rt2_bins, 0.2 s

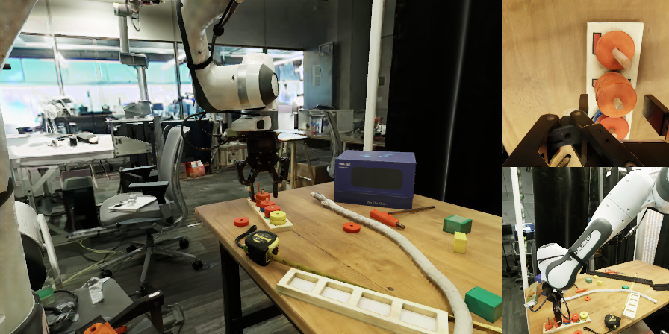R 555 238 41, -2 -4 -100, 90 -44 0, 53. Camera 53 -316 276, 63 75 -21, 76 -65 -3

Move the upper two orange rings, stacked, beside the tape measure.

0 128 128 126 127 127 128 89
